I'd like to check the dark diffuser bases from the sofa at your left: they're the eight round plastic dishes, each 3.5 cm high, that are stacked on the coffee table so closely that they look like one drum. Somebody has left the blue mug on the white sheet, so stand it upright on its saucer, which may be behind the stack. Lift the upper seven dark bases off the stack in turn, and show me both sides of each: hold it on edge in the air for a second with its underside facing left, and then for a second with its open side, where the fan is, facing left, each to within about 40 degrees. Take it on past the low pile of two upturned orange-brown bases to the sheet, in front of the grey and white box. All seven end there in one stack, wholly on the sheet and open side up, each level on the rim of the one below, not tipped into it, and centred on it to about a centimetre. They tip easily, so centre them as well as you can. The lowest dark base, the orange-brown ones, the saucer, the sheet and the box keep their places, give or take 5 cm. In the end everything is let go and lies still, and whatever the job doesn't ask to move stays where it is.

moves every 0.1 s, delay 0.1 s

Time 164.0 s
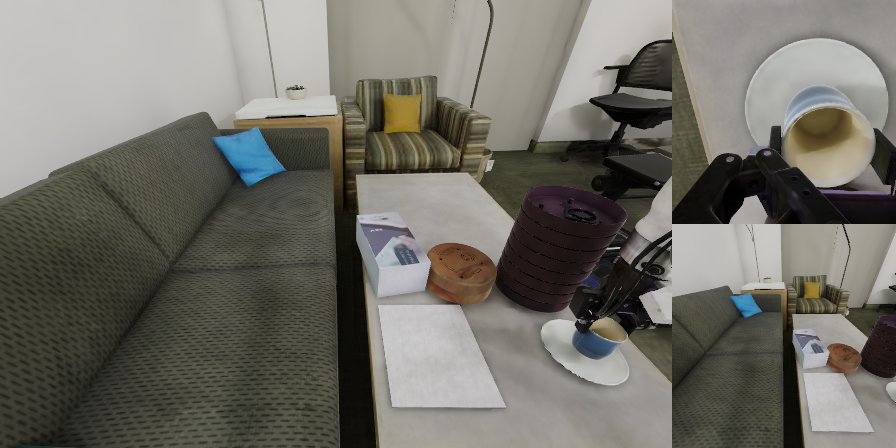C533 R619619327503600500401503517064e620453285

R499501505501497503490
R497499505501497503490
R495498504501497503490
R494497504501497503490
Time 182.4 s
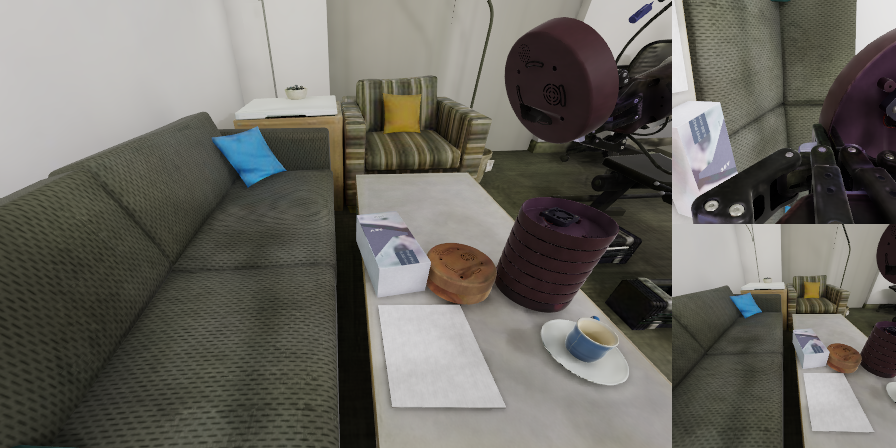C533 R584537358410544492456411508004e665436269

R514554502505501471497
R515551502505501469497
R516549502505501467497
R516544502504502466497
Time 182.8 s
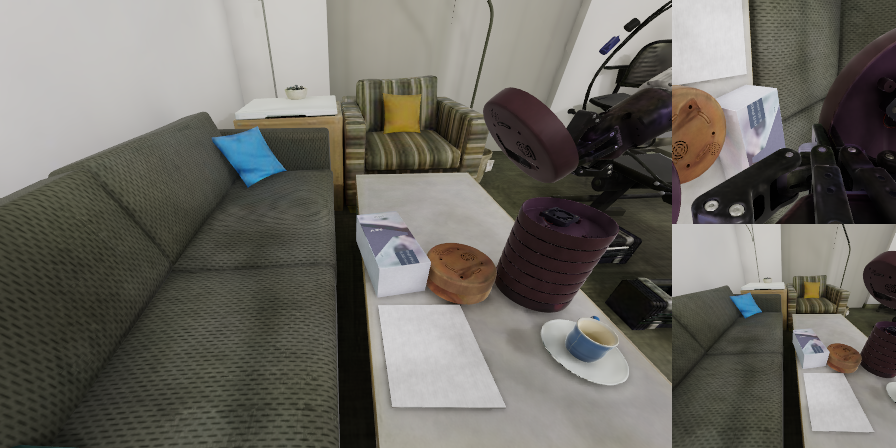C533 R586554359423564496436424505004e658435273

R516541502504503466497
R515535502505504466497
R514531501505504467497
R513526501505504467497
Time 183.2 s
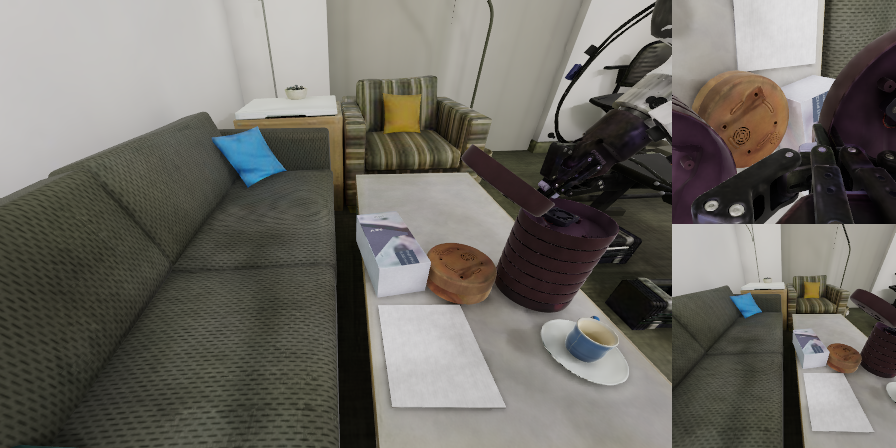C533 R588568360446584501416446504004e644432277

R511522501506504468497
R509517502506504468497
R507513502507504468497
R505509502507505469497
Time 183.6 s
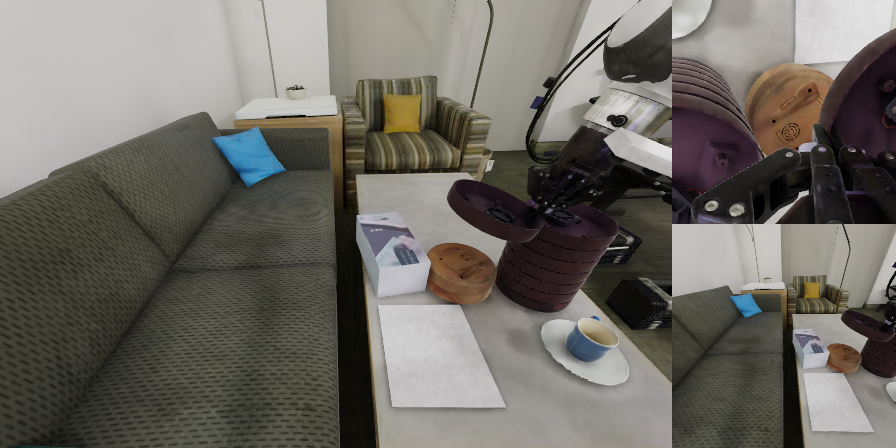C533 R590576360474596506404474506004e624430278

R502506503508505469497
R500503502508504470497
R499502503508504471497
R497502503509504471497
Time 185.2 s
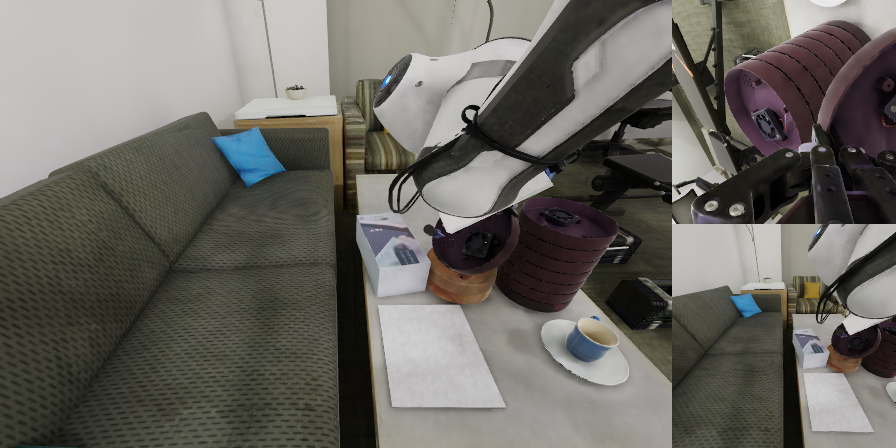C533 R578568357578561516437573528004e558458251

R497498516507498485497
R503502515505498490497
R506501513504498493497
R506500512503498495497
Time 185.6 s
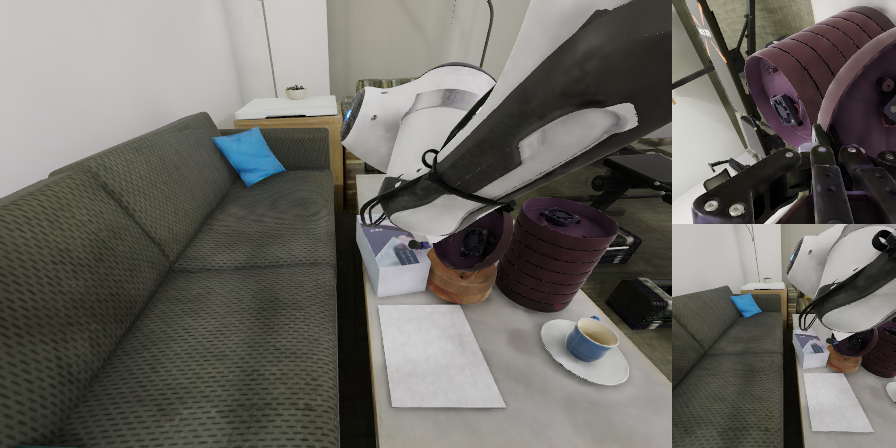C533 R576567358583553518445577531004e557466251

R506500511503498496497
R505501508502499497497
R503502505
R501502501
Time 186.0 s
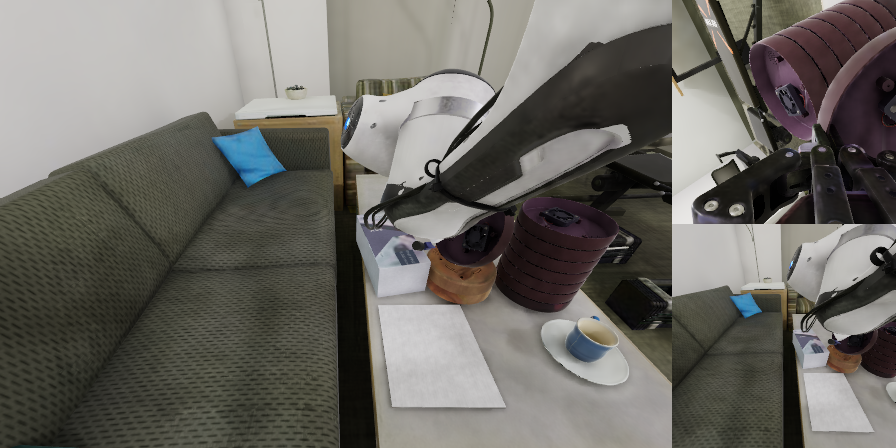C533 R578567361585549520447579532004e558468252

R499502499
R498501498
R498500497
R499500498
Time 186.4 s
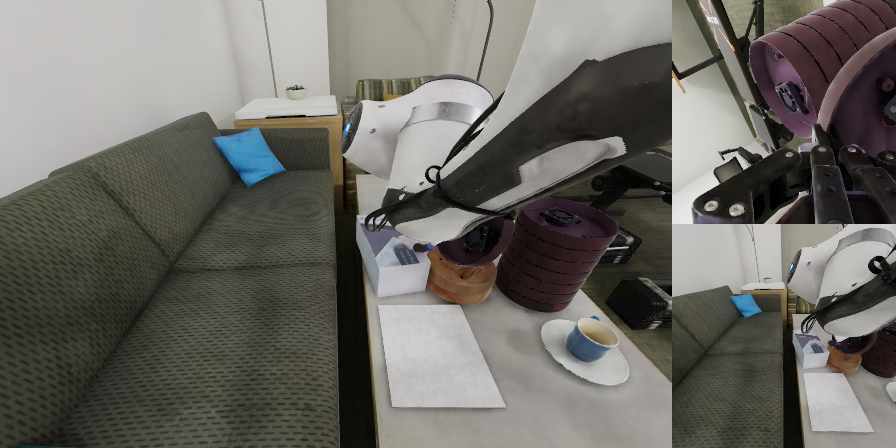C533 R577567362585549521447579532004e558469252

hold
hold
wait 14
R500508493499499506497
R499515488497499512497
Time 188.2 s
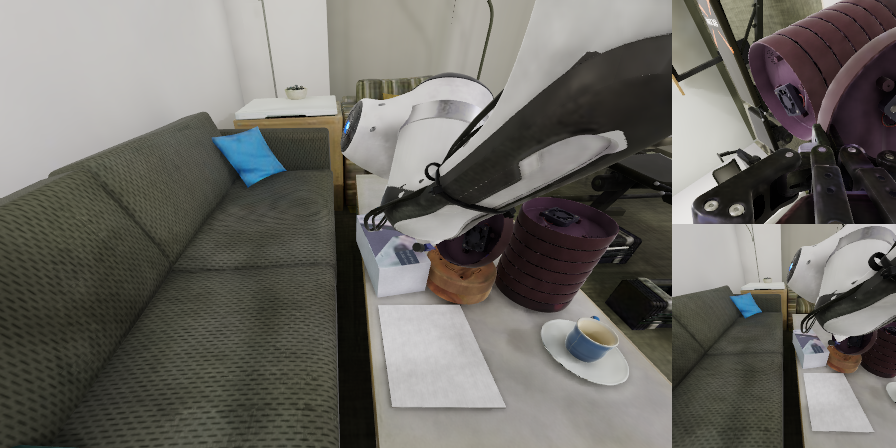C533 R577568361584550520446578532004e558467252

R496525481495498520497
R495530475494498525497
R494534470493499528497
R494536467492500530497
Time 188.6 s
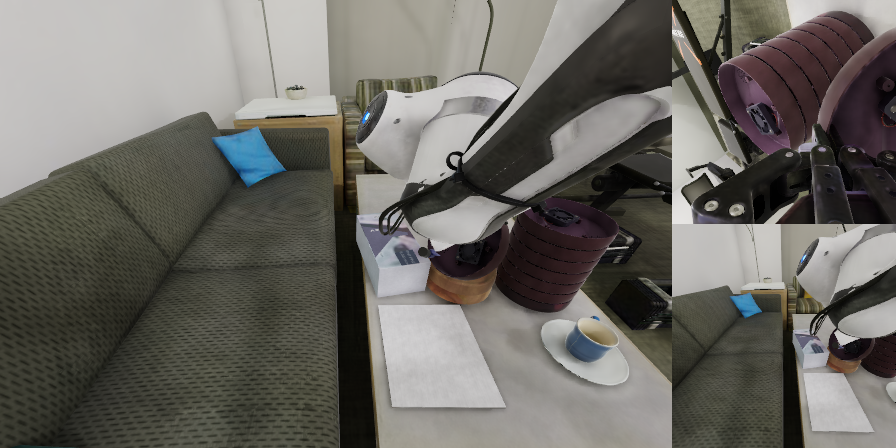C533 R576577356573566520432568527004e558460252

R495536468492500529497
R495536470492500529497
R496536473493499528497
R496536475493499527497
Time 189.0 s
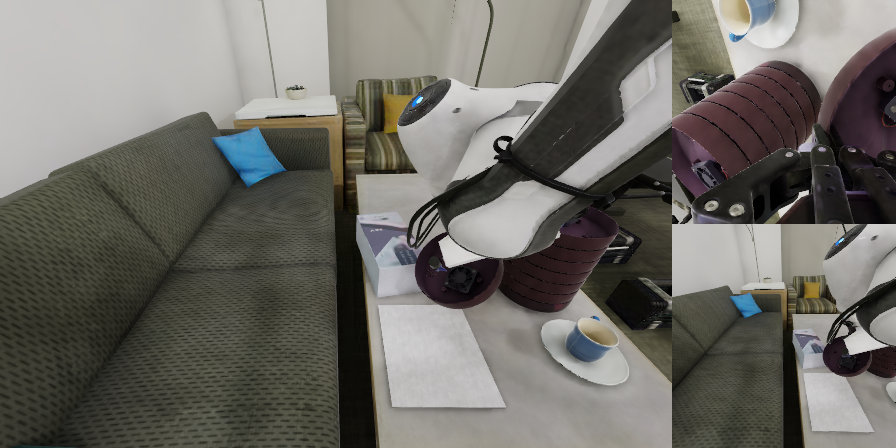C533 R572590346552584514415549522004e562451255

R496535478494500525497
R497535480495500524497
R498536483496500523497
R499538484496500522497
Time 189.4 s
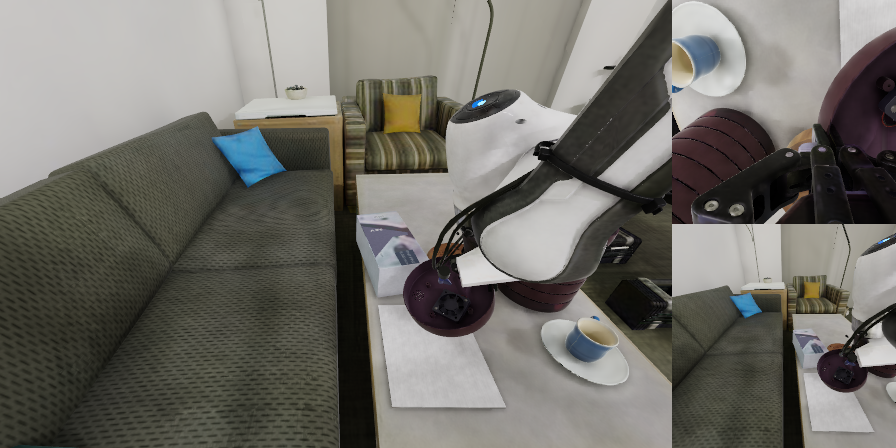C533 R567602337530595508406528518004e569449262

R502539486496501520497
R503541488497501519497
R508531496499502513497
R510534498500502511497
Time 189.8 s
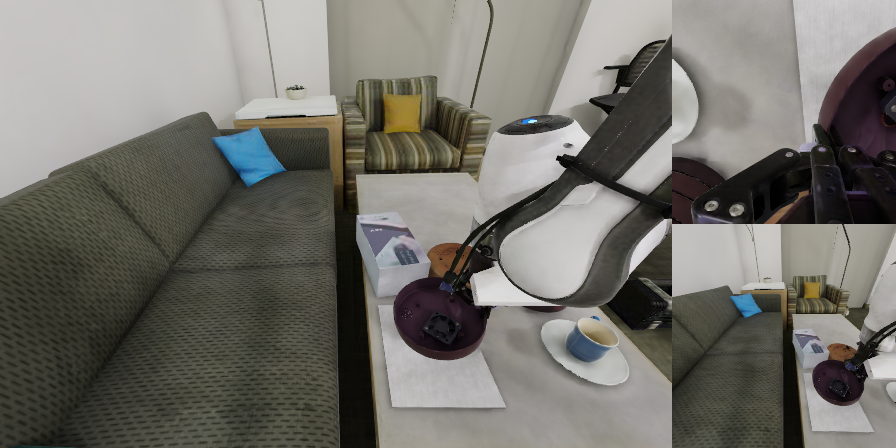C533 R563611331510599503402509516004e579450271

R511536499500502509497
R510537498500501508497
R512533501501502506497
R514532505501502505497
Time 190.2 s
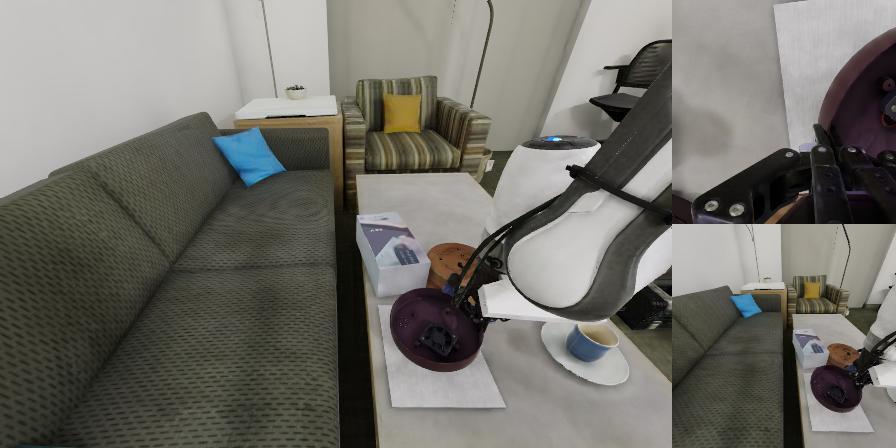C533 R561616328501600501401500516004e586454275

R515531507501502504497
R515530508501502503497
R516530508502502502497
R516529507502502502497
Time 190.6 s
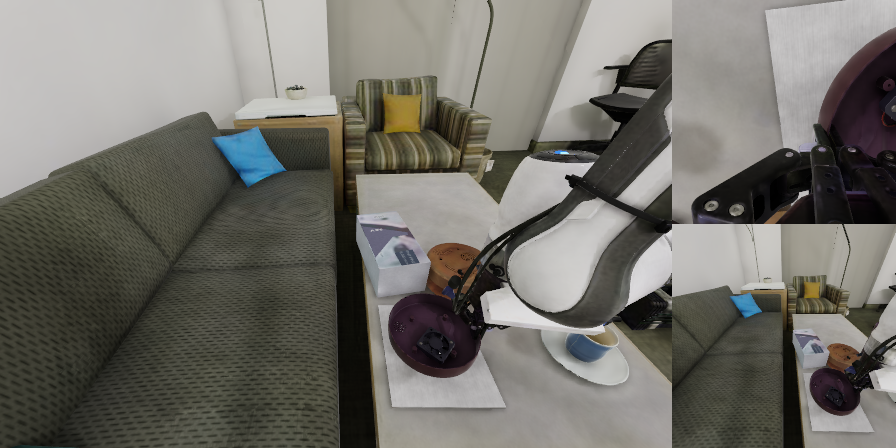C533 R561620328496600499401496516004e589457278

R516529506
R516529505501502502497
R517528505
R518525506
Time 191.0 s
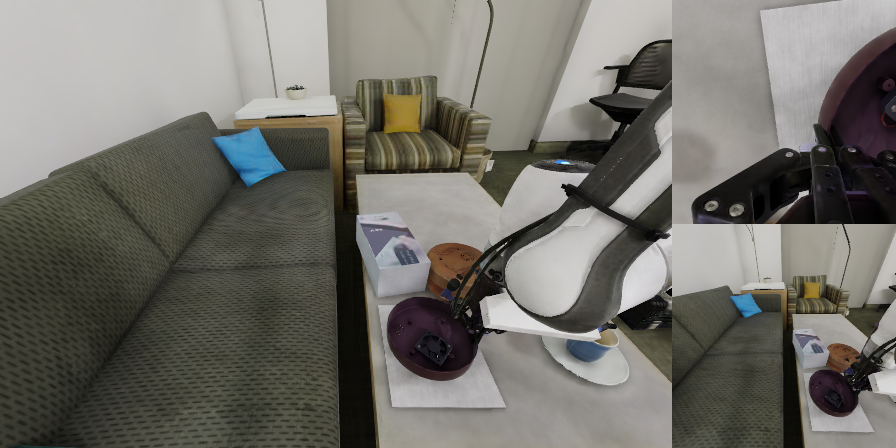C533 R560623328493600499402494516004e591460279

R519522506
R518520506
R518519505
R518519505
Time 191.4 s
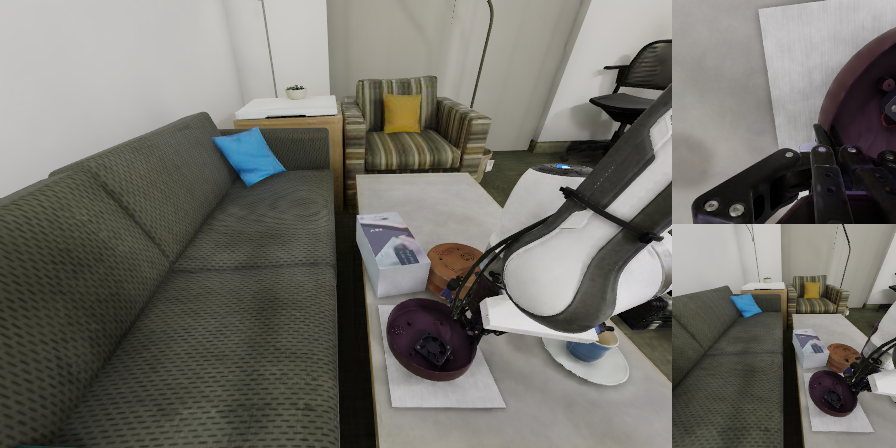C533 R560624328493600499402493517004e592462279

R518519505
R517517504
R513513504
R507507503
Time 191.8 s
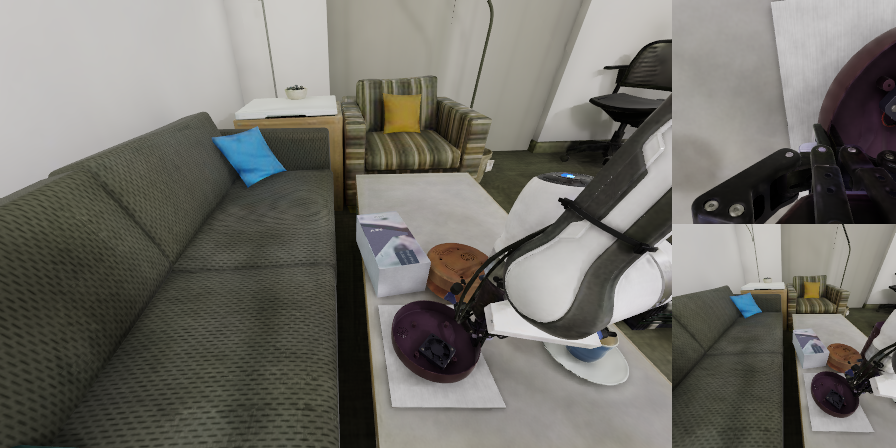C533 R564628329493600500402493518004e593465280

R501501502
R498497501
R498496500
R499496499
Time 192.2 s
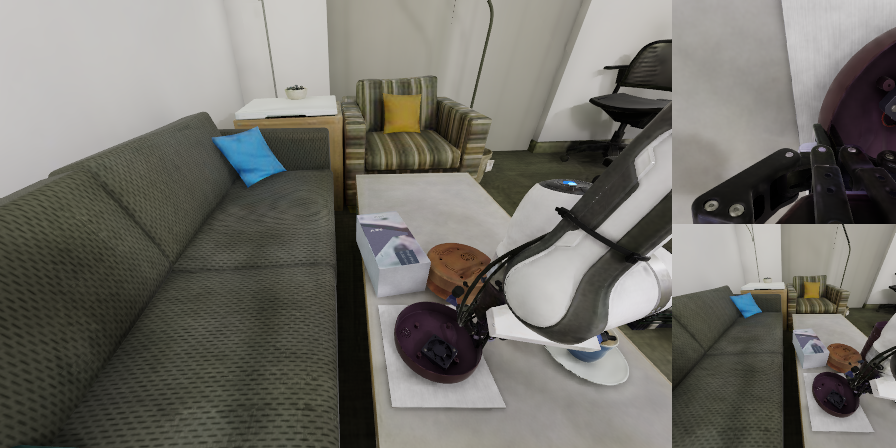C533 R565629330493600501402493518004e593467280

R499497497
R500497497
R500497497
R501497498
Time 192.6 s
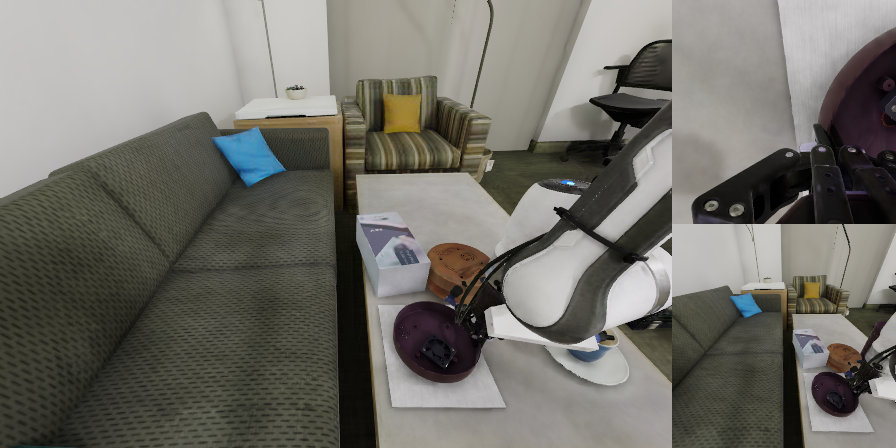C533 R564629330493600501402493518004e593467280

R502497498
R503497499
R502497498
R502497498
R501498497
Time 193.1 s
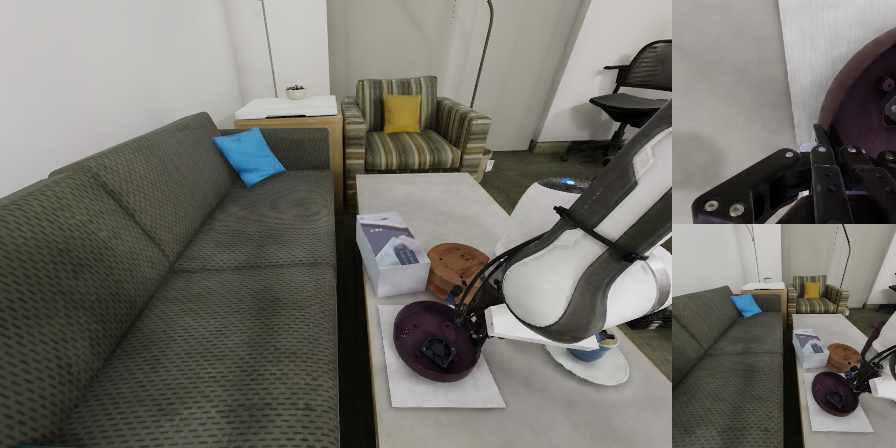C533 R565629330493600501402493518004e593466280

R501499498
hold
hold
hold
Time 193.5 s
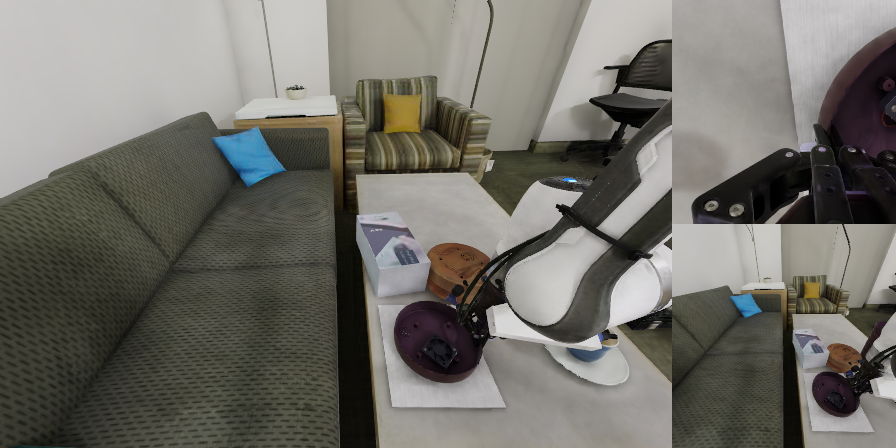C533 R565628329494600501402494518004e593466280

hold
R500503500
R500506500
R499507500
R499510500
R499512501
R499513501
R499512502
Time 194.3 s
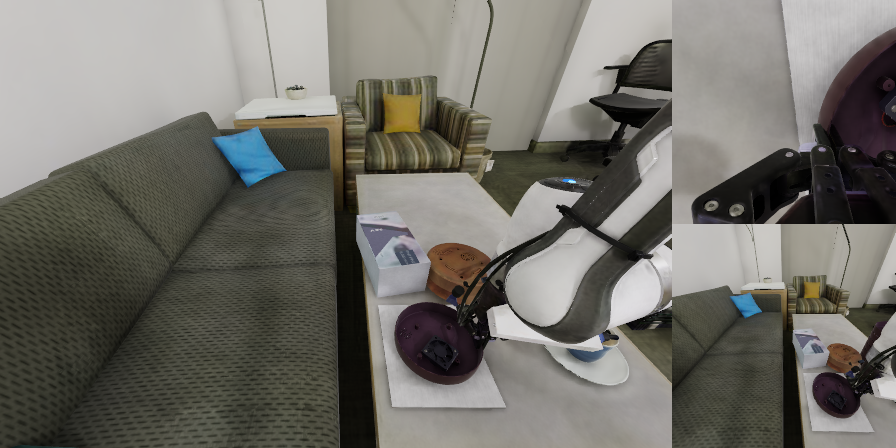C533 R565629329494600500402494518004e593466280

R498511503
R498510504
R498510504
R498510504
R498509504
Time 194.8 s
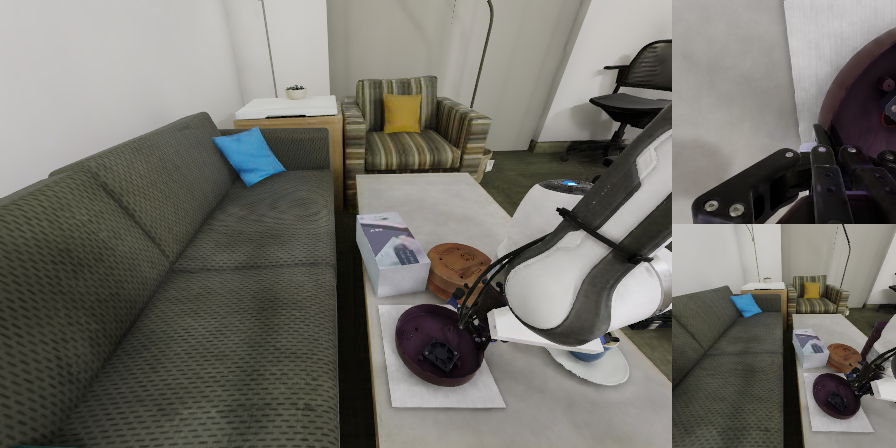C533 R565630328494600500402494518004e593467280

R498507504
R498505503
R499502502
hold
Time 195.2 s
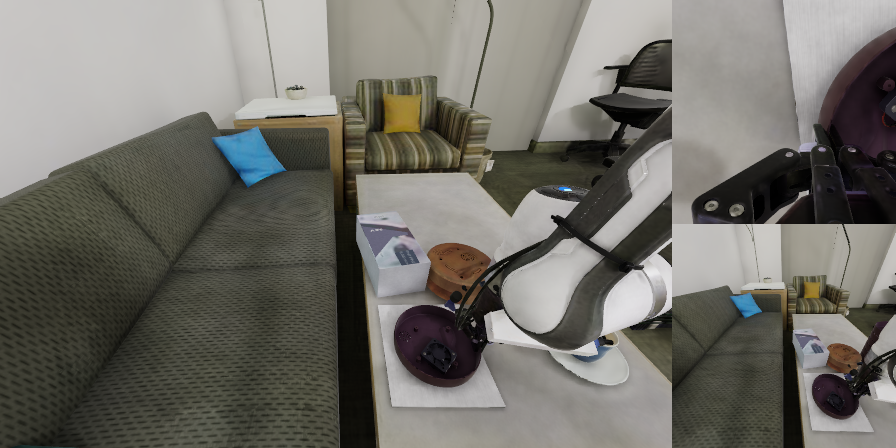C533 R565631329494600500402494518004e593469279

hold
hold
hold
R500500499500500500515
R500500499500500500515
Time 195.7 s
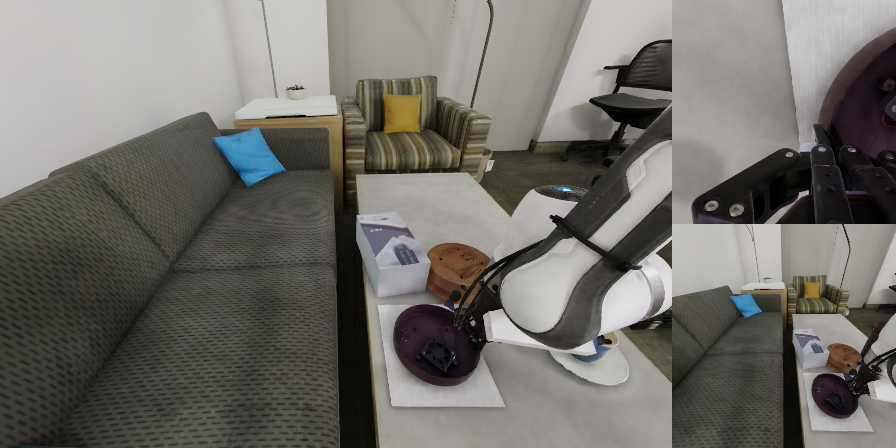C533 R565631330494600501402494518005e593469279

R500500499500500500513
hold
hold
hold
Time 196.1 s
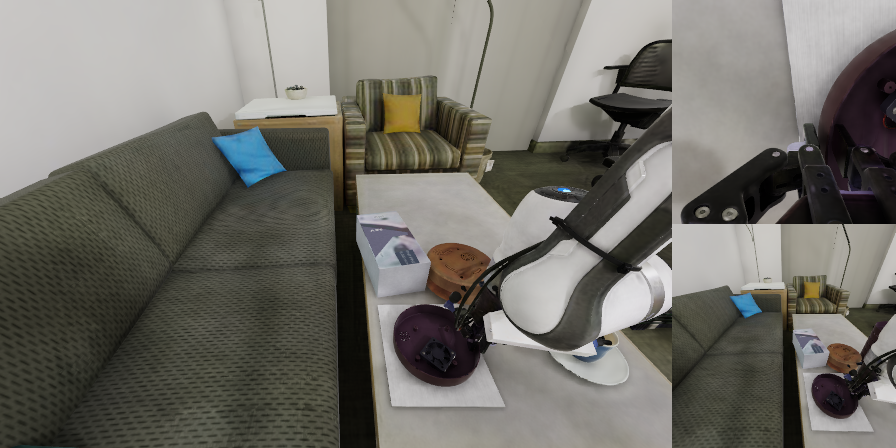C533 R565632329494600500402494518018e592469279

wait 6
R500487500
R500475500
R501461500
R502449498
R508443497
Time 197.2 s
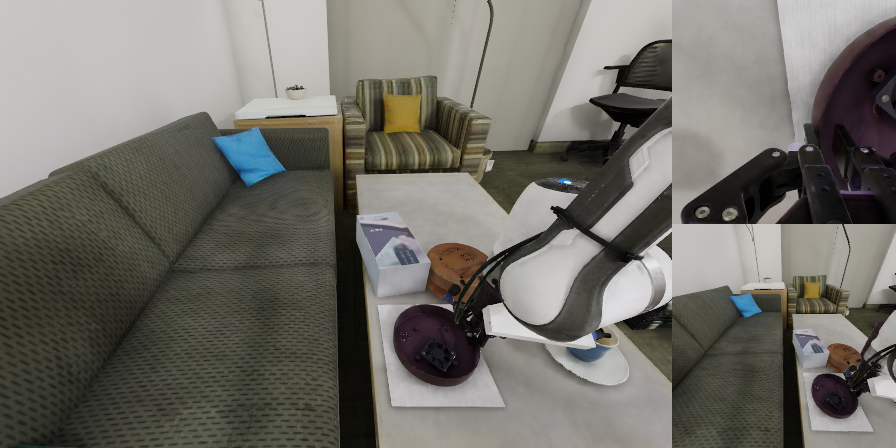C533 R564626332493600502402493517018e593464279

R515441496499499500500
R522443495
R527445496498498500500
R530448497497496499500
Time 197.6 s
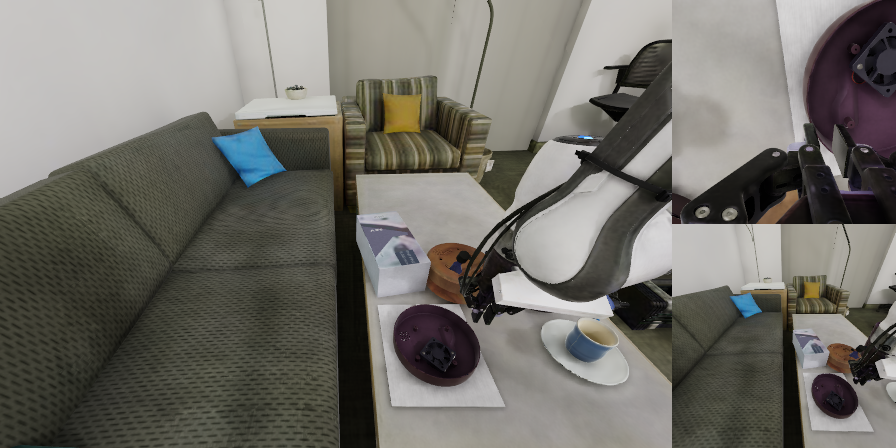C533 R566612335493600504402492518018e595452279

R531450497497495499500
R532451498496495500500
R533452499497494500500
R534454501497494500500
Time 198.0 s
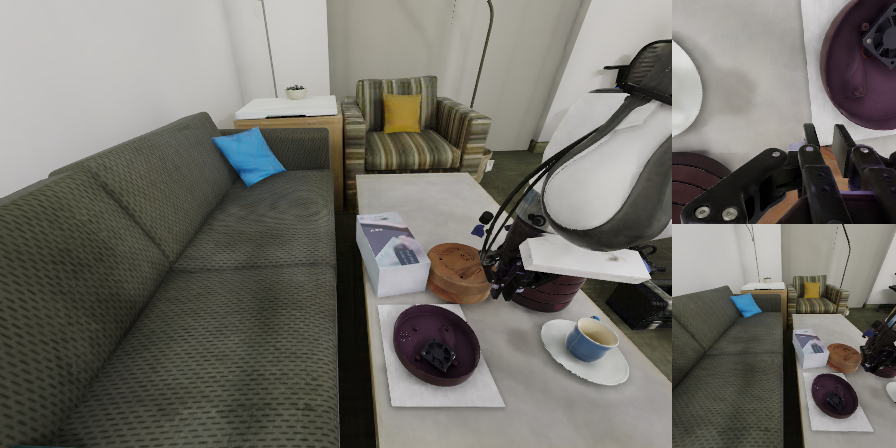C533 R575600339494600503402493517018e600441279

R534456501497494500500
R533458502497494500500
R533460503497493500500
R534462504497493501500
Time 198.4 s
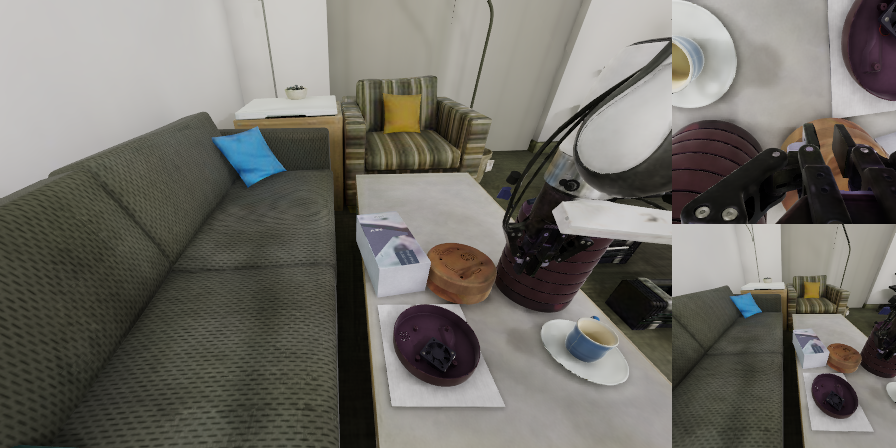C533 R585589343494600503401494516018e607432278

R535464505497493501500
R536467506497493501500
R537469508497493500500
R537472509498493500500
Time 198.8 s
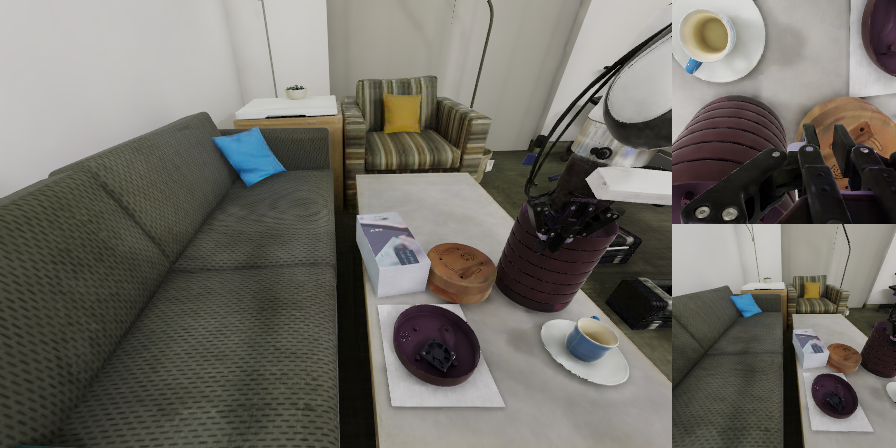C533 R596581348494600502401494513018e614427276

R537474512498493500500
R537477514498494501500
R538479516498494501500
R539483518498493501500
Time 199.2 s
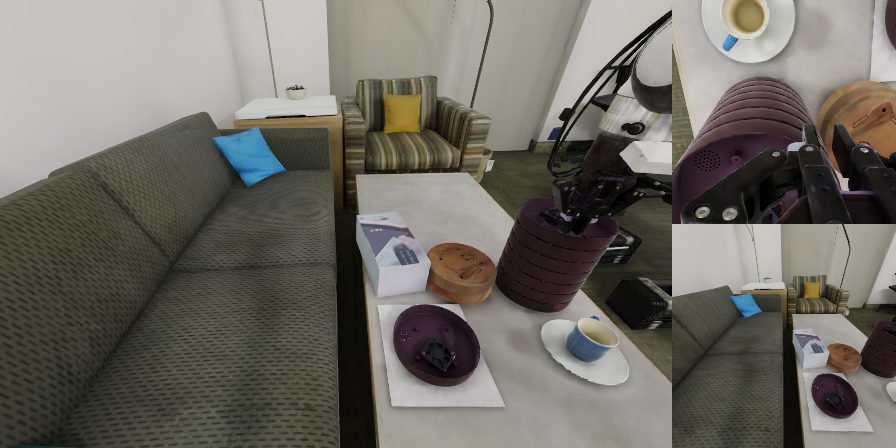C533 R607575353494600502401494511018e620424275

R540485520498493501500
R539489521499493500500
R539492522499493500500
R539498523499493500500
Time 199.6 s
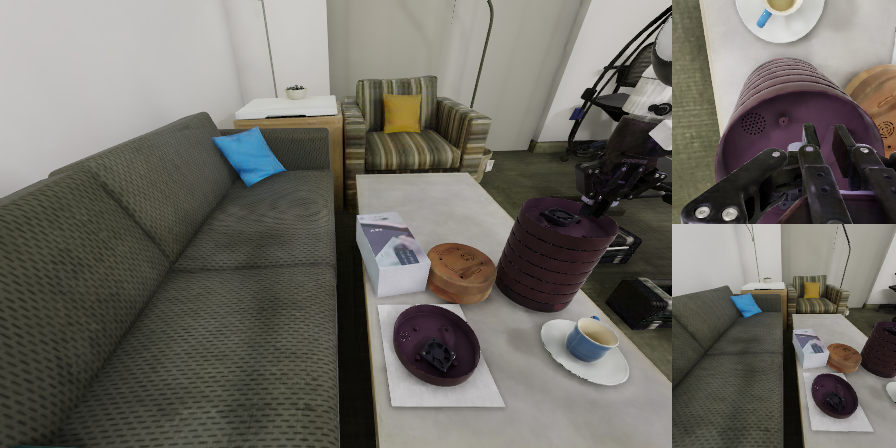C533 R619571360494600501401494508018e627424276

R539503524498493501500
R528506518498494501500
R526510517499494501500
R522511516499494500500
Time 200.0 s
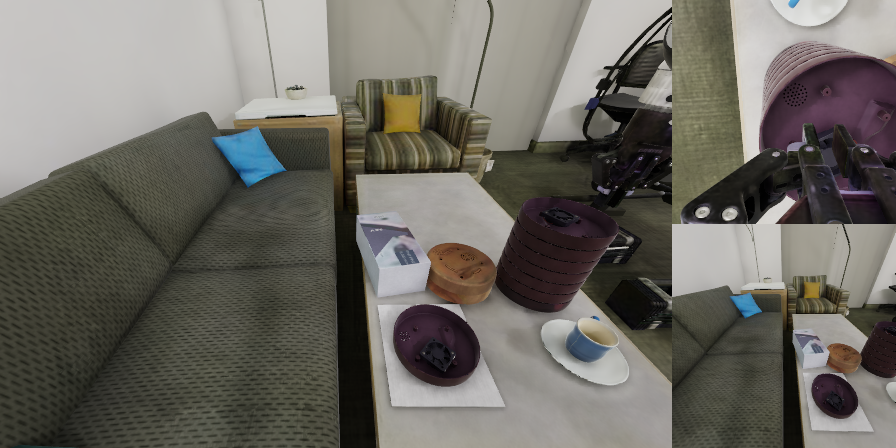C533 R630571365494600501400494506018e631427277

R521511515499494500500
R517508512499495500500
R516509511499495501500
R514509509499495500500
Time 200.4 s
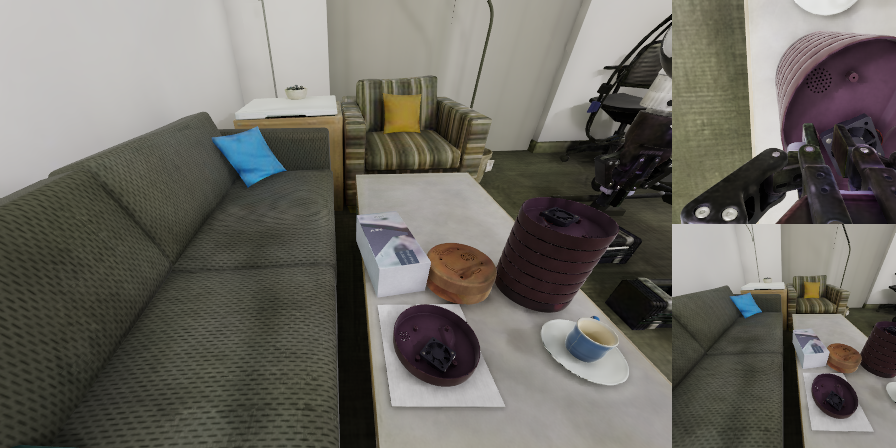C533 R634573369494600501400494505018e633431279

R513510508499496500500
R512509507499496500500
R511509506499496500500
R512508505499495500500
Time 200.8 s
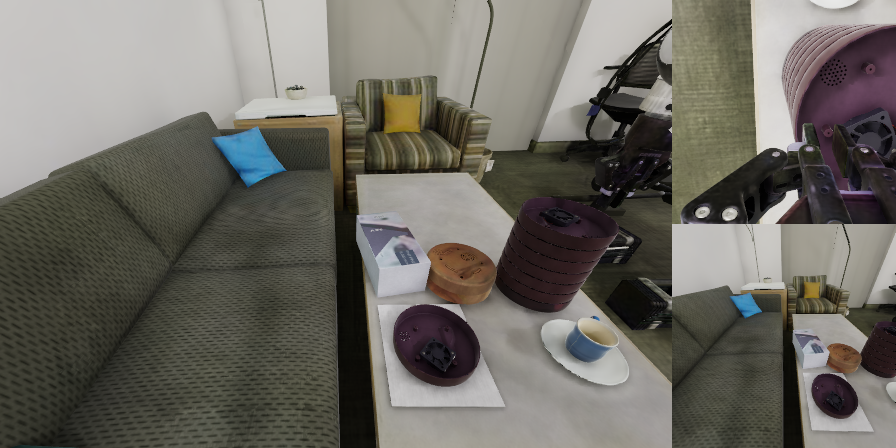C533 R637575371494600501400494504018e635434280

R512508505499495500500
R511507505498495500500
R509505503498496500500
R507504502499496500500
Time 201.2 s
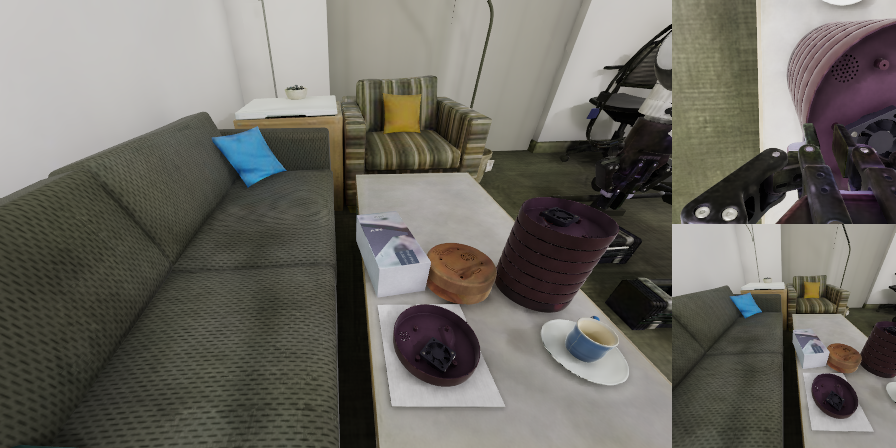C533 R639576372494600501400494503018e635436280

R506503501499496500500
R505502500499496500500
R505502500499496500500
R505502500499496500500
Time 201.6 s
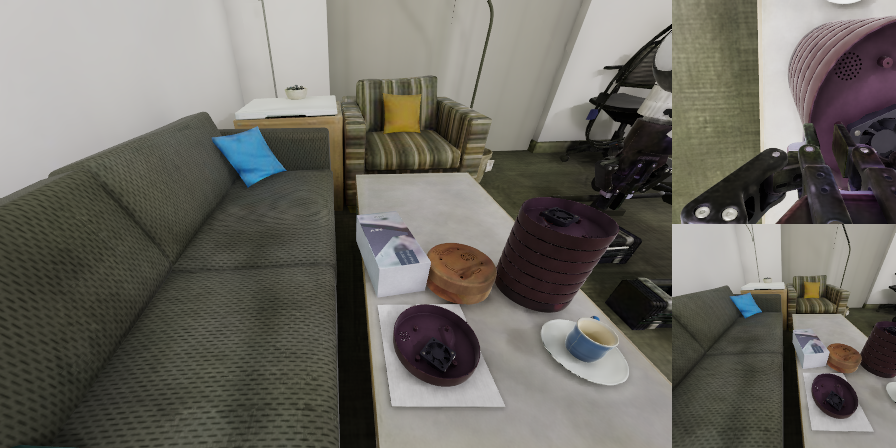C533 R639577372494600500400494503018e636437281

R504502500499497501500
R502501500
hold
hold
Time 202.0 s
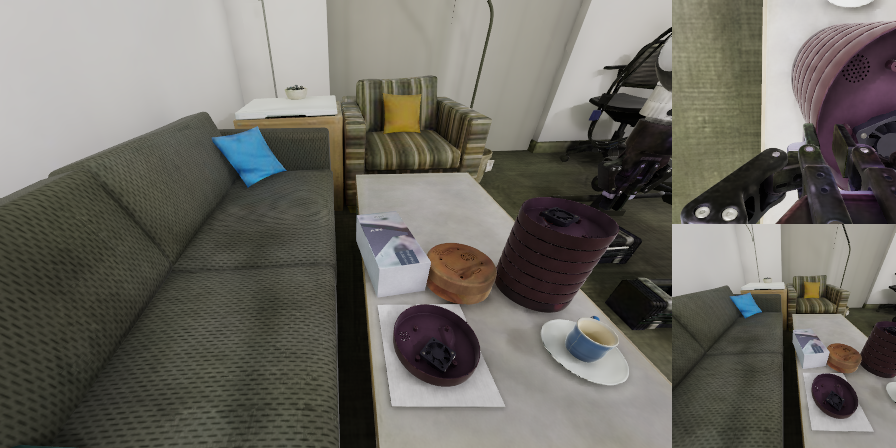C533 R640577372493600499400493500018e637437281

hold
hold
hold
hold
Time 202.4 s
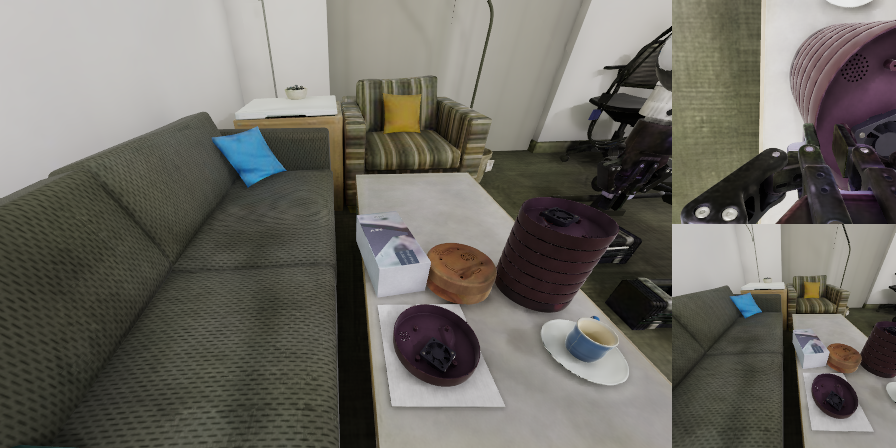C533 R640577372493600499400493500018e638438281

hold
R501507500
R502512500
R502516501
R502514502
R502512503
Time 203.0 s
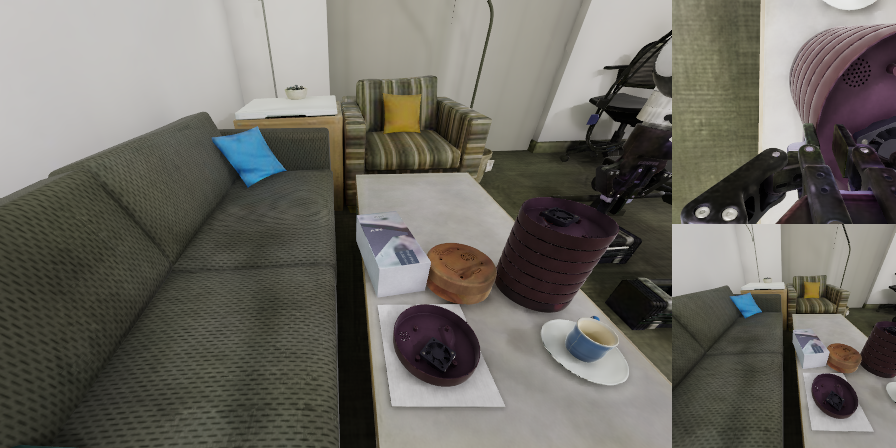C533 R640580372492600498400492500018e638440281

R503511503
R503510504
R503511504
R503511504
